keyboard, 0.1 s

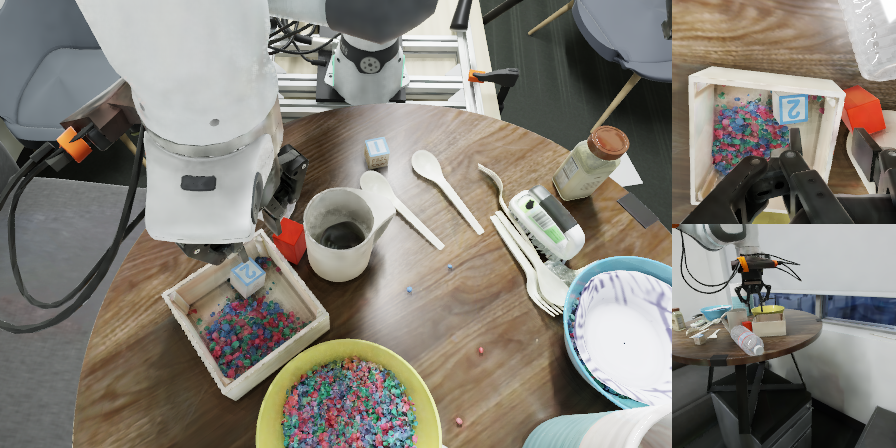R -84 429 202, -2 100 0, 71 1 71, 42. Camera 535, 0 89 45, 100 0 0

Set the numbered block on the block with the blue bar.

> f3
